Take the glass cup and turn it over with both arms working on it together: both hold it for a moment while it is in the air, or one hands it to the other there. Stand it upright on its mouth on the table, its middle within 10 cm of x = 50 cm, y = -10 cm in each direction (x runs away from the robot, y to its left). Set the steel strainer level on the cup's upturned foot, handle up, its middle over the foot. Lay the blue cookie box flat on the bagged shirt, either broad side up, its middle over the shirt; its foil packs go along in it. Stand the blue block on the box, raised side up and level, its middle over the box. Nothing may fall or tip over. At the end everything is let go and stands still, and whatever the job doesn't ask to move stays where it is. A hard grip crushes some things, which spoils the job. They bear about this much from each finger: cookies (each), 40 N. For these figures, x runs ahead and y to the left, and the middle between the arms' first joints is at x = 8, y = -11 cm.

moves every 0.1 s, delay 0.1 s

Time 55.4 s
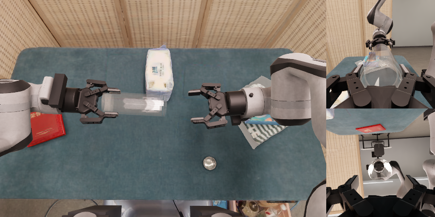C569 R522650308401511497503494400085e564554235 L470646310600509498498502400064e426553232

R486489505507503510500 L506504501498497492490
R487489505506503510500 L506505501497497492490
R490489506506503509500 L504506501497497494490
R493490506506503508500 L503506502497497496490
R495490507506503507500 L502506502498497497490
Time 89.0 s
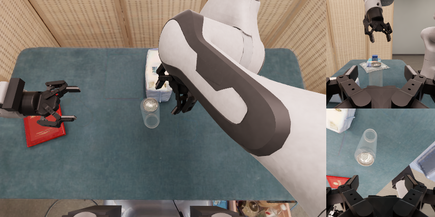C569 R504641309462590478550500414085e556550212 L439647310600500501501500400085e419559246

R499502501
R499503503
R499502503
R499502504
R499502504
R499502504
R499502504
R499502504
R499502504
R499501504
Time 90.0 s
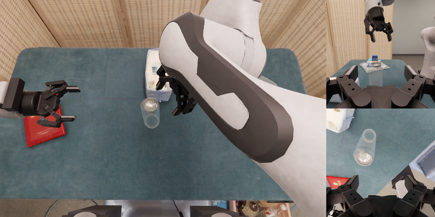C569 R505641308462590478550499413085e556550210 L439647310600500501501500400085e419559246

R499500504
R499499504
R499499503
R499499502
hold
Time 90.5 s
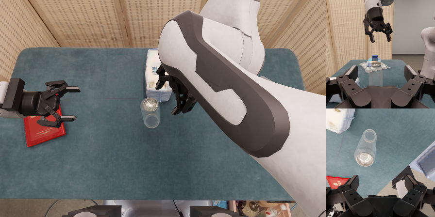C569 R504641309462590477550499413085e556550211 L439647310600500501501500400085e419559246

hold
hold
hold
hold
hold
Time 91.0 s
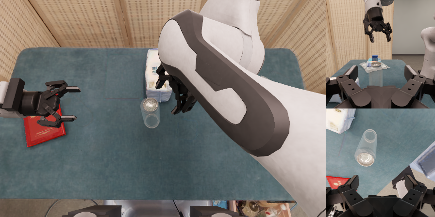C569 R504641309462590477550499413085e556550212 L439647310600500501501500400085e419559246

hold
hold
hold
hold
hold
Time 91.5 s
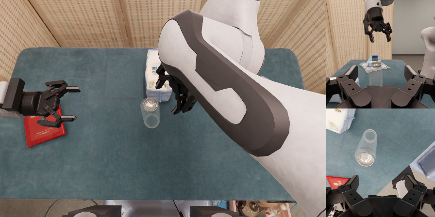C569 R504641309462590477550499413085e556550212 L439647310600500501501500400085e419559246

hold
hold
hold
hold
hold
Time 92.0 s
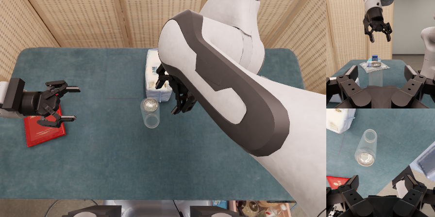C569 R504641309462590477550499414085e556550212 L439647310600500501501500400085e419559246

done
